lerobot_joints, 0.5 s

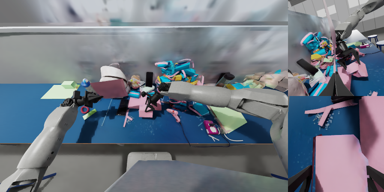R joints -71 -39 96 99 -62 -43 41, 462 43 73, -31 58 -75, 91 -4 -41, 77. L joints -9 48 8 -96 56 -16 82, 463 335 226, 14 -98 17, -95 -18 -27, 1. Torso joints -380. Base. Head 0 54. Camera 159 58 648, 59 0 -81, 0 -100 0
{"right_j1.pos": -71.4, "right_j2.pos": -39.2, "right_j3.pos": 96.3, "right_j4.pos": 98.7, "right_j5.pos": -61.6, "right_j6.pos": -42.9, "right_j7.pos": 40.6, "right_grip.pos": 85, "left_j1.pos": -8.8, "left_j2.pos": 48.4, "left_j3.pos": 7.7, "left_j4.pos": -96.4, "left_j5.pos": 56.0, "left_j6.pos": -16.1, "left_j7.pos": 81.7, "left_grip.pos": 1, "t1.pos": -380.0, "forward.pos": 0.0, "left.pos": 0.0, "turn_left.pos": 0.0, "pan.pos": 0.0, "tilt.pos": 54.2}

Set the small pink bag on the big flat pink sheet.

{"right_j1.pos": -73.7, "right_j2.pos": -31.5, "right_j3.pos": 95.8, "right_j4.pos": 85.0, "right_j5.pos": -51.8, "right_j6.pos": -38.4, "right_j7.pos": 57.3, "right_grip.pos": 83, "left_j1.pos": -8.8, "left_j2.pos": 48.4, "left_j3.pos": 7.7, "left_j4.pos": -96.4, "left_j5.pos": 56.0, "left_j6.pos": -16.1, "left_j7.pos": 81.7, "left_grip.pos": 0, "t1.pos": -380.0, "forward.pos": -0.2, "left.pos": 0.3, "turn_left.pos": 0.0, "pan.pos": 0.0, "tilt.pos": 54.2}
